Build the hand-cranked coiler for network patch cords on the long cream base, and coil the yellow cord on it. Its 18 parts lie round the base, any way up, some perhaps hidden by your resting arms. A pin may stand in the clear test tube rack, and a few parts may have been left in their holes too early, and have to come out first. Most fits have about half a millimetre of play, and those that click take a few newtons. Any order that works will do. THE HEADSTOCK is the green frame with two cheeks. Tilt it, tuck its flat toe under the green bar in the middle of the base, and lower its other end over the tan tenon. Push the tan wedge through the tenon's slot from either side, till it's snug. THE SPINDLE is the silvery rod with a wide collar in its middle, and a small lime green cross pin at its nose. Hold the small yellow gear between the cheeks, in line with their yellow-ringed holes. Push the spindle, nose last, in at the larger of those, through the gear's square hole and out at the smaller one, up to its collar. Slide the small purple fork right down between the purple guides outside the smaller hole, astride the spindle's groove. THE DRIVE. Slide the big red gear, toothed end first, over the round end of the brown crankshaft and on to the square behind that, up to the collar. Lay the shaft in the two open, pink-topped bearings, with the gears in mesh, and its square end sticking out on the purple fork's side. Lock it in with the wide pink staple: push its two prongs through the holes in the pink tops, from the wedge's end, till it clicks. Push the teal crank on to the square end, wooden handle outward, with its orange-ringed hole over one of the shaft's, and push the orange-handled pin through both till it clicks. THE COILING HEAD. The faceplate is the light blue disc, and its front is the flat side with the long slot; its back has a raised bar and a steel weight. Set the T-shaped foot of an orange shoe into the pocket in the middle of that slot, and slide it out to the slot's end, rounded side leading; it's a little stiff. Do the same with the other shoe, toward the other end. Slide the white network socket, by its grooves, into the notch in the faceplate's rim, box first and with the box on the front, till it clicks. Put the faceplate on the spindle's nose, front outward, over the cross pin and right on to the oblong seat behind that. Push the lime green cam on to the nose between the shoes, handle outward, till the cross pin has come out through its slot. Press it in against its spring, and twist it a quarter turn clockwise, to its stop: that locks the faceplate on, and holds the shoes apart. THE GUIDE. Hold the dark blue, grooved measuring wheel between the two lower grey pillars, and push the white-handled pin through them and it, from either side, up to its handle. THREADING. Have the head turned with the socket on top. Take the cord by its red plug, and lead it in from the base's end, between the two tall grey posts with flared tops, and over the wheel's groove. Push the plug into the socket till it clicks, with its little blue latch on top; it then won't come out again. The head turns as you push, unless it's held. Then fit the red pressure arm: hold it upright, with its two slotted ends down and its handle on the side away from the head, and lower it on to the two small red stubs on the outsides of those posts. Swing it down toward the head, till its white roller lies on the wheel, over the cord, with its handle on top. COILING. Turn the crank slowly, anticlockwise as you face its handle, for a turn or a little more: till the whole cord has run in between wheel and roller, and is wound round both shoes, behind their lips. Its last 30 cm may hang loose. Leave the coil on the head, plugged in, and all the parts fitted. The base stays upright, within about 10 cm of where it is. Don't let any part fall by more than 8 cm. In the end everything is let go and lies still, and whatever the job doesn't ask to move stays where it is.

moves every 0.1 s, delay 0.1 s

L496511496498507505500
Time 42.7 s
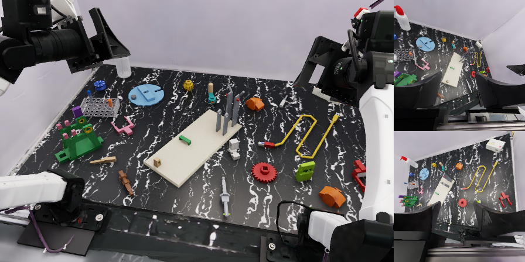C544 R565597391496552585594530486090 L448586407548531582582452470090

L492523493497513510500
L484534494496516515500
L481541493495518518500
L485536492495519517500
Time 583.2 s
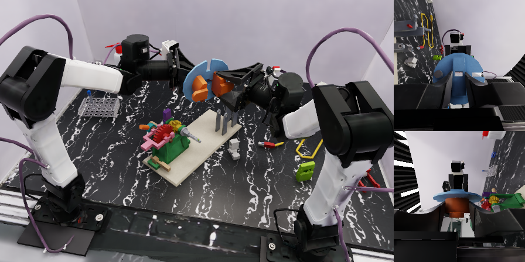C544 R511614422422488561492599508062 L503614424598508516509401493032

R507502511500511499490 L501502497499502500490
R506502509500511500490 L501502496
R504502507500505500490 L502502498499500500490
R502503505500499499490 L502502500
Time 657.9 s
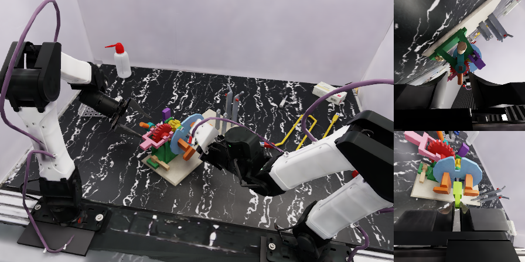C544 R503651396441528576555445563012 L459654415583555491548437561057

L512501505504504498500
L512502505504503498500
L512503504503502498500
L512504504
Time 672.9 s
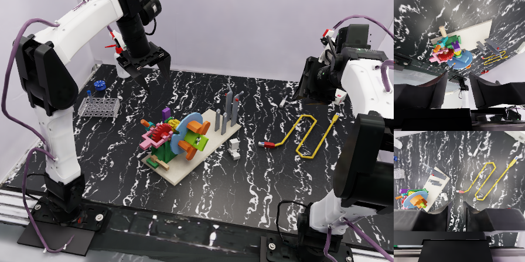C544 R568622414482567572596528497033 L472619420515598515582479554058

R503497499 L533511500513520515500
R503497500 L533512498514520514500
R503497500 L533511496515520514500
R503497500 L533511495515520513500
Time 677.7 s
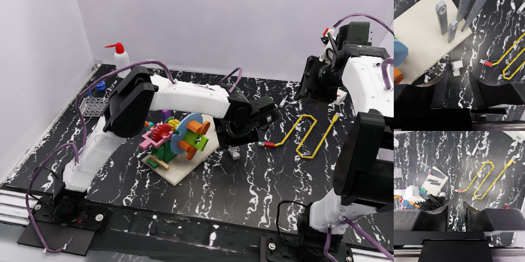C544 R569621414484568571596527496033 L527664413502574567597482518058

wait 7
L500506502499499501500
L500511506
L500511506
L498517508499498503500
L499520510498498504500
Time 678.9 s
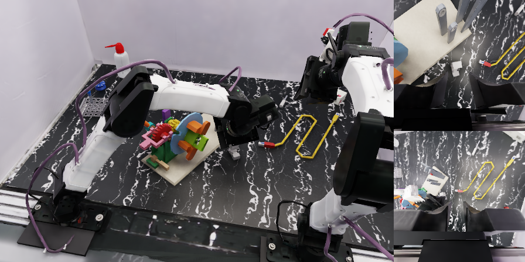C544 R569621414484568571596527496033 L527663413502574567596481518058

L499522510498498504500
L497523508498498505500
L495525506498498505500
L496523506498499505500
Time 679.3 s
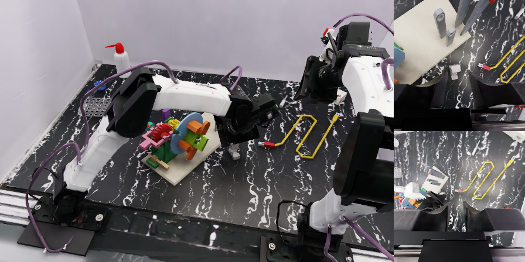C544 R569621414484568571596527496033 L528665416501574567596481520058

L496523506498498505500
L496524508498498505500
L496523507498498505500
L495521504498499505500
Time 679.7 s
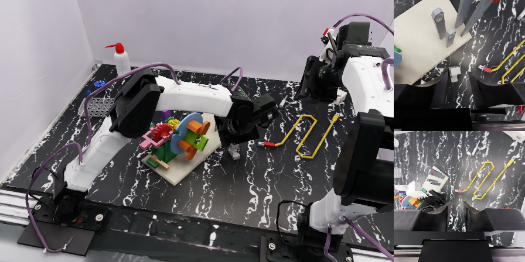C544 R569621414484568571596527496033 L528667418499574567596482521058

L495519502498499504500
L495517501498499504500
L495517501498499504500
L495517501498500504500
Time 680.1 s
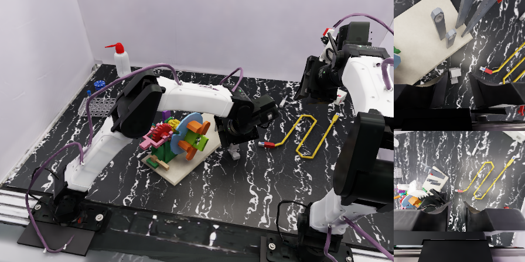C544 R569621414484568571596527496033 L528668418499574567596482522058

L496515501498500504500
L497511501
L498505500
hold
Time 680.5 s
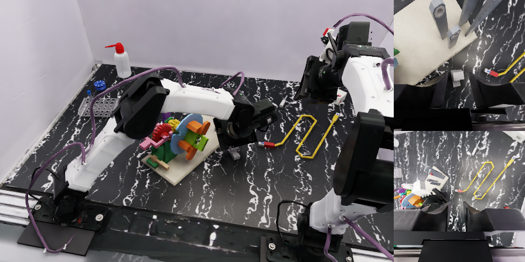C544 R569621414484568571596527496033 L526672418496575566596486523058

L501498499
L501498499
L501498499
L501498499
L501498499
L501498499
L501498499
L501498499
L501498500
L501497500501500499460
L501498500501500499460
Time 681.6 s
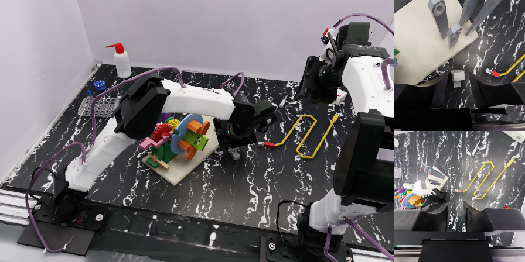C544 R569621414484568571596527496033 L526672418495575565597486522052

L501498500501500499460
L501498500500500499475
L500498500500500499476
L501498500500500499476
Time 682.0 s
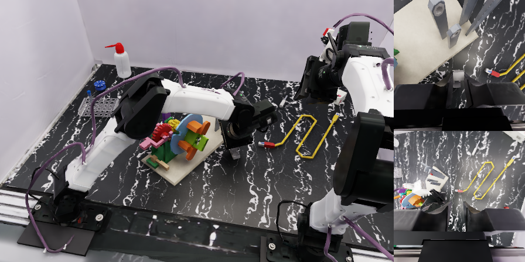C544 R569621414484568571596527496033 L526672418496575566597486522025

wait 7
L494485497500500503490
L489472494499501506490
L488457492500506510490
L490445490502511512490
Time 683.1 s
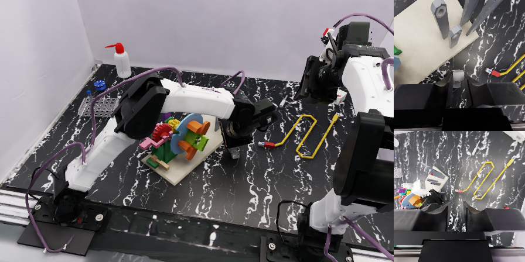C544 R569621414484568571596527496033 L525670418494576565597489522025

L492456491503511511490
L489462489504514515490
L487467486504517519490
L485465485506520522490
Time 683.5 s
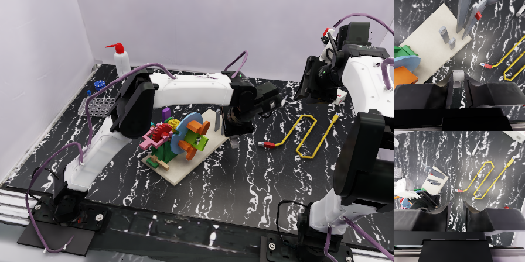C544 R569621414484568571596527496033 L524656415496575566599497510025

L484459486507521523490
L482456487508521523490
L481453488508521523490
L478454490508520524490
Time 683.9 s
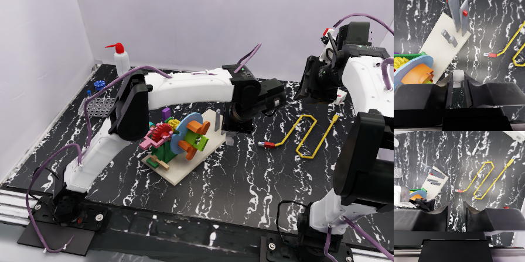C544 R569621414484568571596527496033 L522646411497573568599514489025

L477456490508520524490
L476460491509520525490
L475463490509519525490
L476466491508519525490
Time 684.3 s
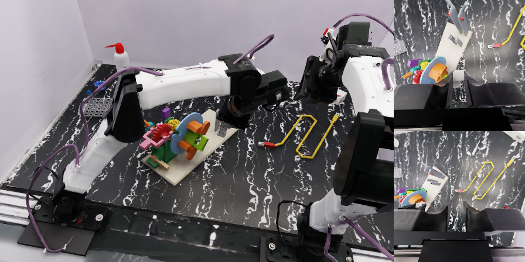C544 R569621414484568571596527496033 L517636407497570571590532472025

L478468492508519525490
L478472493508518525490
L478475493508518525490
R498499500 L479478493508517525490
